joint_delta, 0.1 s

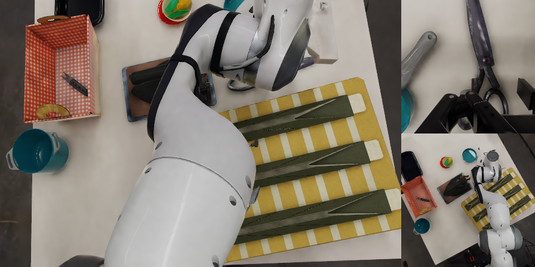R joints -18 54 0 -69 1 122 -113, 714 -241 50, -2 1 -100, -100 -7 2, 55. Camera 441 -209 784, 16 18 -97, 3 -98 -18

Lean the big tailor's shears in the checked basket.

R501531499519498521503499
